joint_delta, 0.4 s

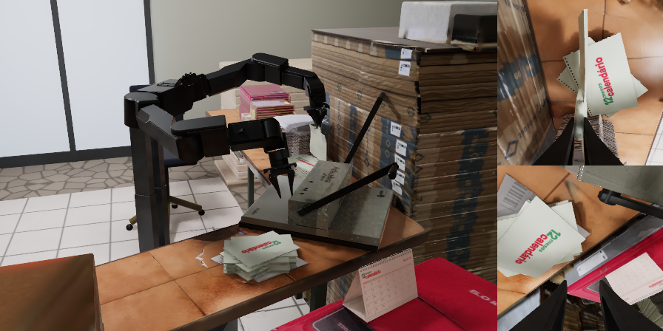R joints -85 37 77 -60 -36 80 64, 577 -315 204, 30 -23 -92, 94 26 24, 34. L joints 107 -50 -118 65 86 -44 -71, 526 393 238, 12 8 -99, -85 -51 -14, 8. Camera 942 -1669 807, -32 88 -34, 94 34 0

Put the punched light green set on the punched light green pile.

R475548592476359409562501 L464500528379472456521492
